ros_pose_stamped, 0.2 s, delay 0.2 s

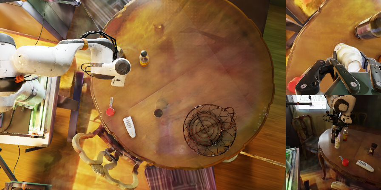R 493 172 150, -22 17 -96, 70 71 -4, 53. Camera 676 -109 1444, -1 12 -99, 100 9 0
pose: {position: {x: 0.4932, y: 0.1721, z: 0.1499}, orientation: {x: -0.377, y: -0.915, z: -0.036, w: 0.136}}
gripper: {position: 0.0525}

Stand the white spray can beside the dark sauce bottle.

pose: {position: {x: 0.4974, y: 0.1692, z: 0.1489}, orientation: {x: -0.377, y: -0.917, z: -0.048, w: 0.122}}
gripper: {position: 0.0129}
